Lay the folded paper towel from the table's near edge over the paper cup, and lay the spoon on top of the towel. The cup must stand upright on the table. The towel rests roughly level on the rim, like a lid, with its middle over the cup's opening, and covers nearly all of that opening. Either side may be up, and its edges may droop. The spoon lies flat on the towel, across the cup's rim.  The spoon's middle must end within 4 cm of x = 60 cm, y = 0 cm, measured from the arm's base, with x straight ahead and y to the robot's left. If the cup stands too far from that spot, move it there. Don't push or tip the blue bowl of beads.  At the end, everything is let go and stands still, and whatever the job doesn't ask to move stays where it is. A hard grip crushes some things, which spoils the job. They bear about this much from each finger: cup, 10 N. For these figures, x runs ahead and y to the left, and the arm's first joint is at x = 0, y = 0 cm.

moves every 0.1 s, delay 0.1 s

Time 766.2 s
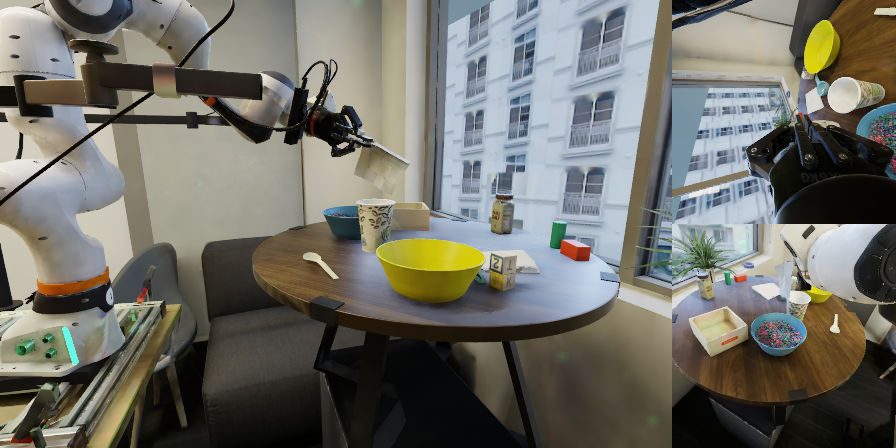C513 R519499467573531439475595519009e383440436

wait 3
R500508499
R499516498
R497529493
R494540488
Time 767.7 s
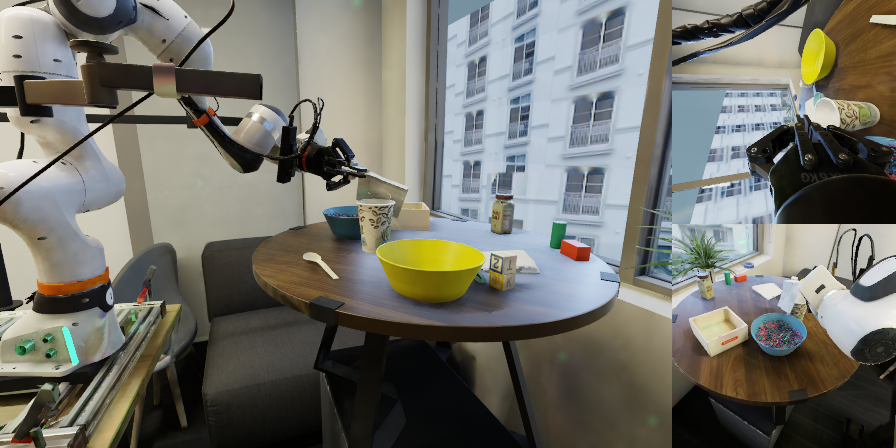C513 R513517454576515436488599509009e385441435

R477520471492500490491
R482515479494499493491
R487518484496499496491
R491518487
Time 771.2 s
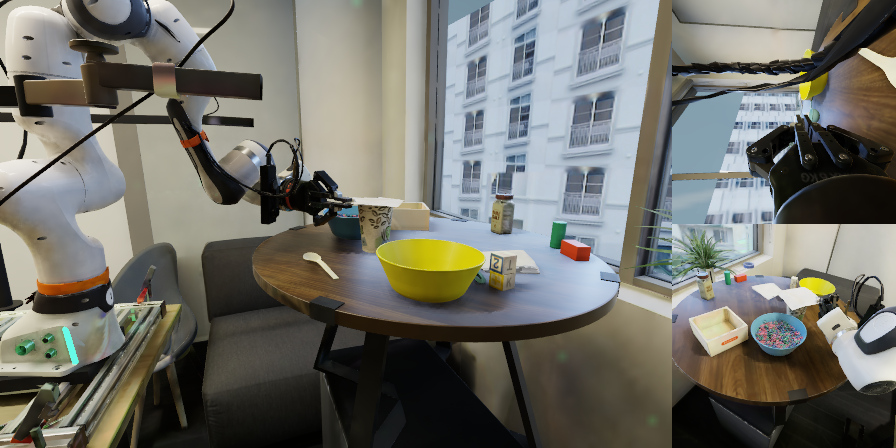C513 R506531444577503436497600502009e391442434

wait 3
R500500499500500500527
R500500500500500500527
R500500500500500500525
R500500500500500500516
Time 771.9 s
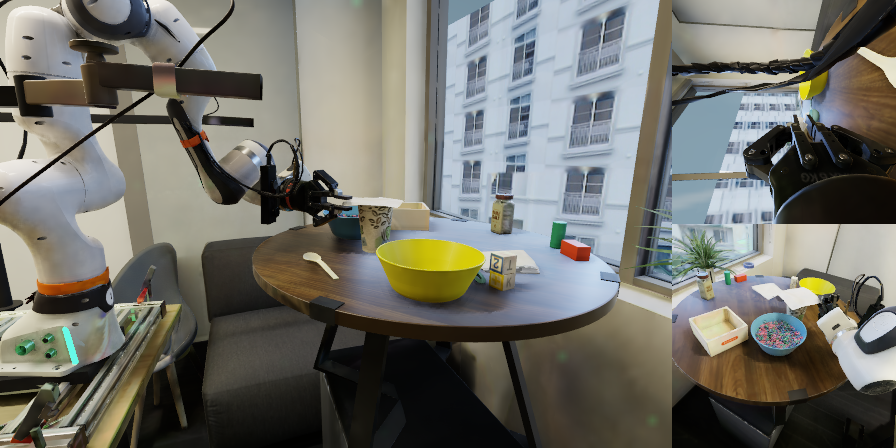C513 R506531444577503436497600502028e391442434

R500500500500500500507
hold
hold
hold
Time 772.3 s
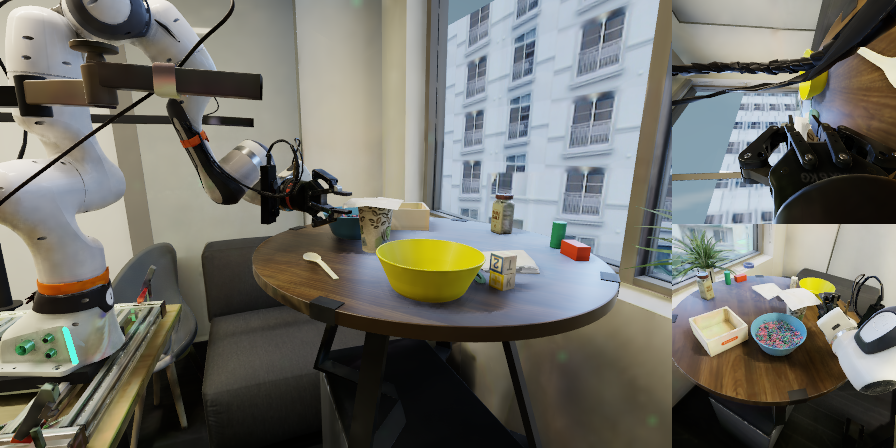C513 R506531444577503436497600502035e390442434

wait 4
R493500499500499502500
R487500497501498504500
R475499493501496509500
R464498488501495512500
R465495484500493516500
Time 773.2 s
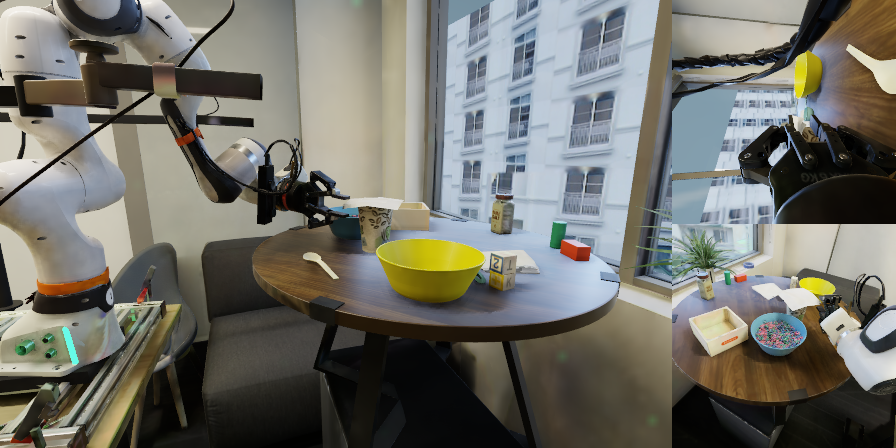C513 R503534444579512440489599505035e382441435

R470493481500491518500
R478493481500489520500
R483495482500489521500
R486499485500488522500
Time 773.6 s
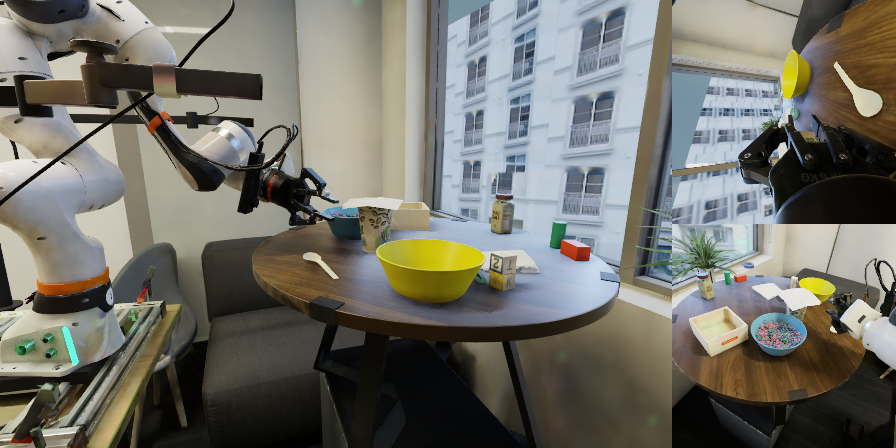C513 R497534439582530450468595505035e362440438

R489502487501488523500
R491506489501488523500
R493507490501488523500
R495509491501488523500
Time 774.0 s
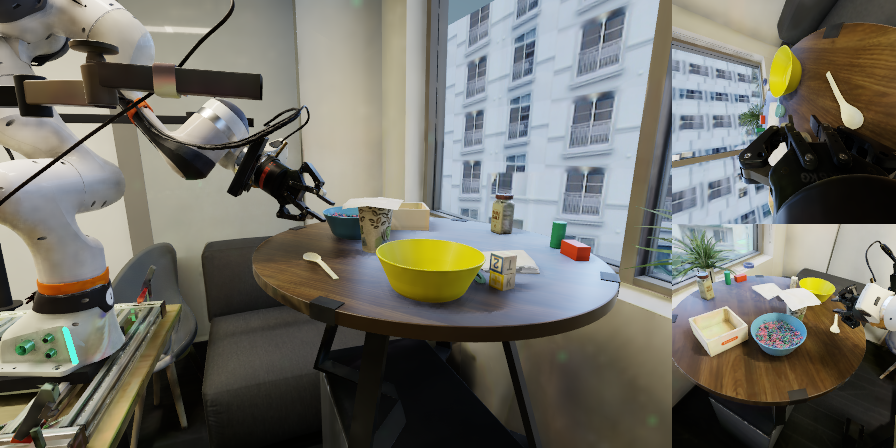C513 R495535436578550463447585501035e353441436

R496511490501488524500
R497512490501487524500
R497513491501487524500
R497516493501486525500
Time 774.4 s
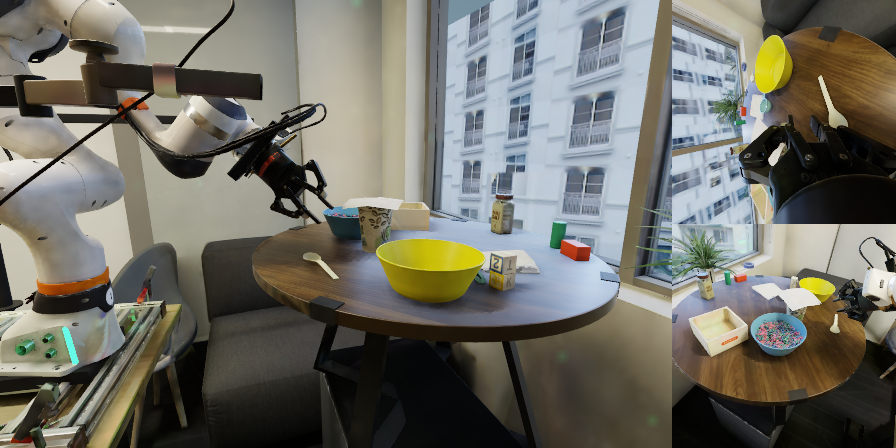C513 R494536432569567473430571496035e352440430

R496520495502486526500
R496524495501486528500
R495527494501486529500
R497525495500485529500
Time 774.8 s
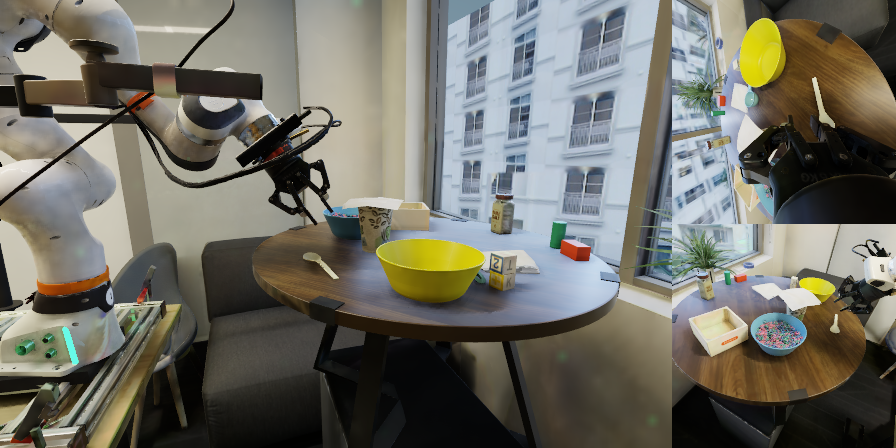C513 R492538430556582485417554488035e354440419

R499523495500485529500
R500521495500485529500
R500521496500485529500
R501517499500489522500
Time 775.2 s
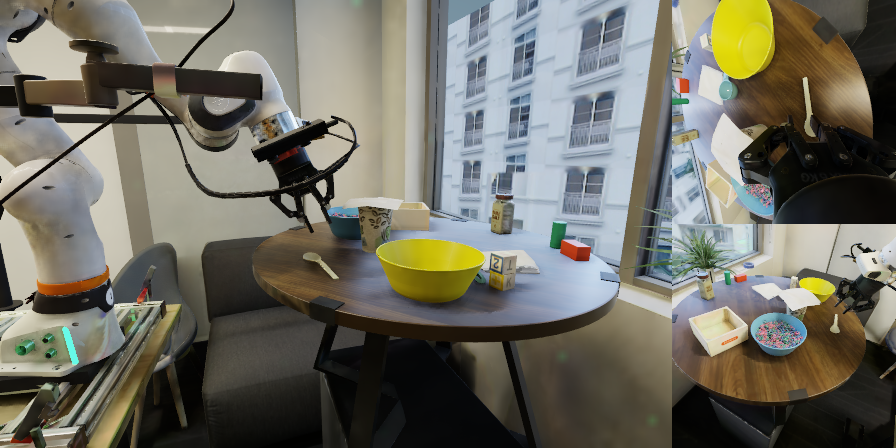C513 R491542427536593494409534477035e359439412

R501516500500490521500
R500516500500489522500
R499515500500490521500
R500514500500490521500
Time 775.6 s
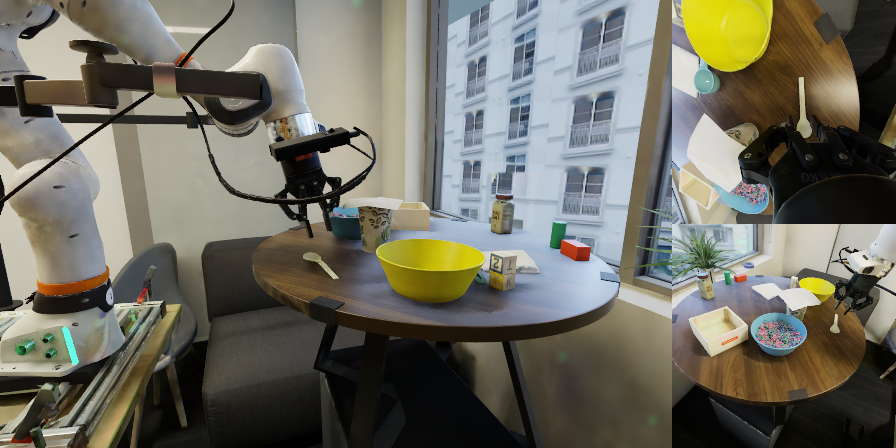C513 R491544426521598498407520468035e367439412

R499514500500489522500
R499514501501490521500
R500511503500492516500
R501509504500495512500
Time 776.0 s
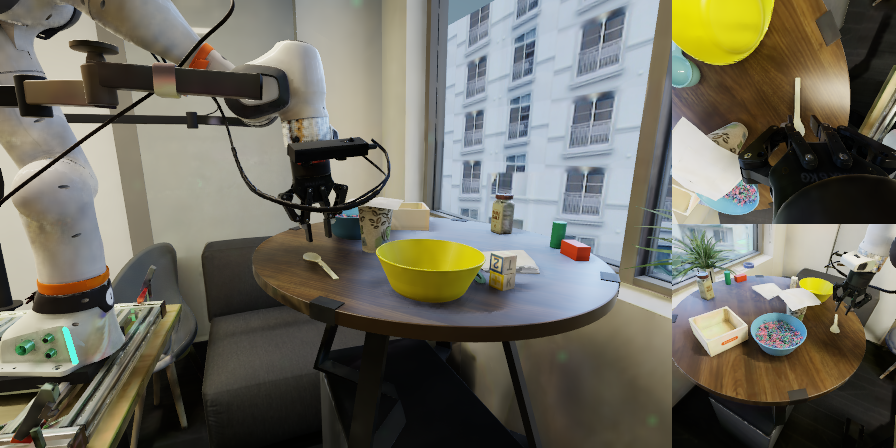C513 R491546424508600500408507461035e373439414

R499508506500497509500
R498506507500498508500
R497505507500498507500
R496505507500498507500
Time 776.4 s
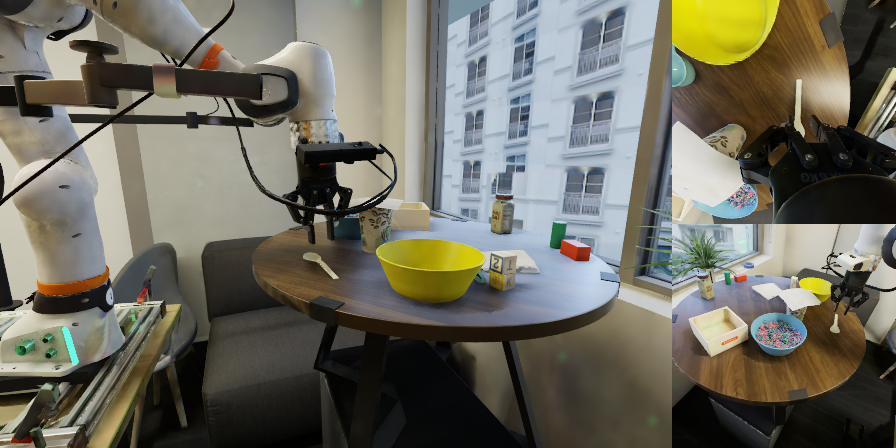C513 R491547424505600500409504460035e377439415

R497505506500498505500
R499505503500499504500
R500503501
hold
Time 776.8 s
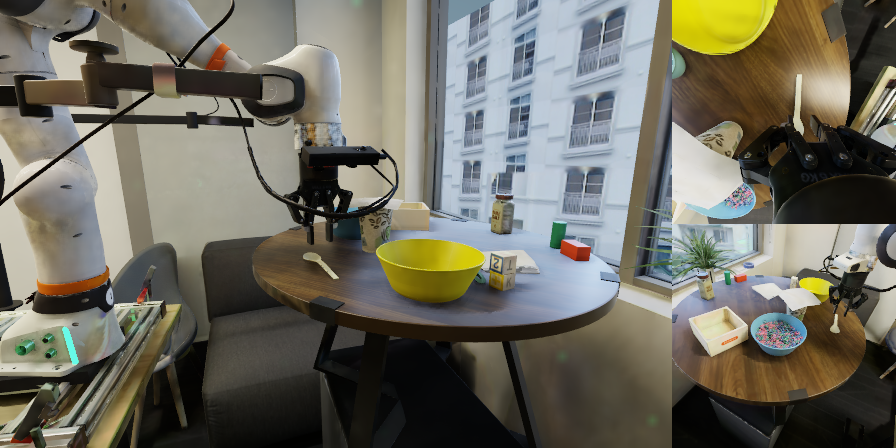C513 R491548425500600500409500458035e379439417

hold
hold
R498499500
R498499500
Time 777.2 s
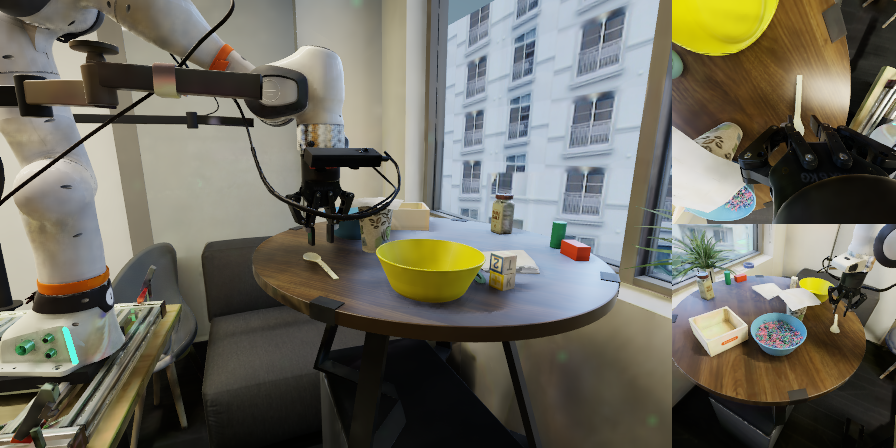C513 R491548425499600500409499458035e380439417

R498499500
R498499500
R498499500
R498499500
R498499500
R498499500
R498500500
R498501500
R498501500
R498501500
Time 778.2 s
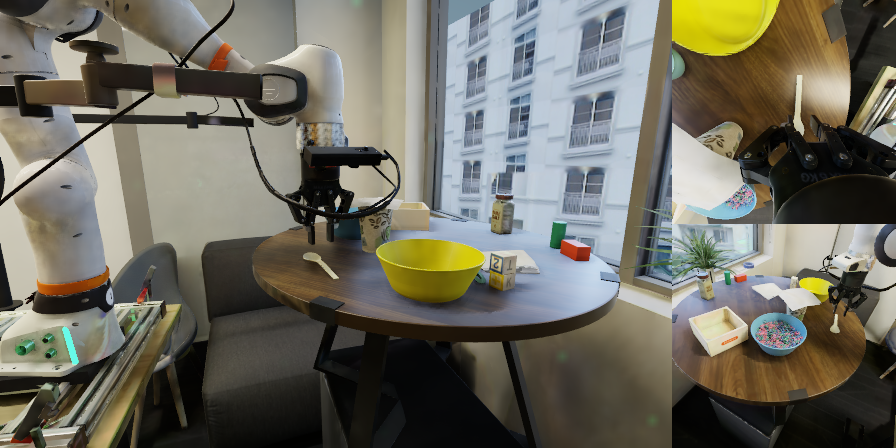C513 R491548425500600500409500458035e379439417

hold
hold
hold
hold
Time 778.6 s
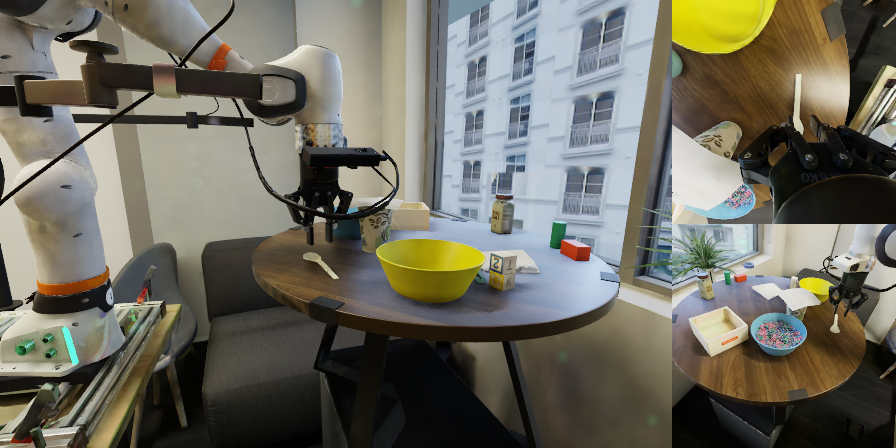C513 R490548425499600500409499458035e379439417

hold
R501505499
R501509499
R501517499
R503521499
R505523499
R506519499
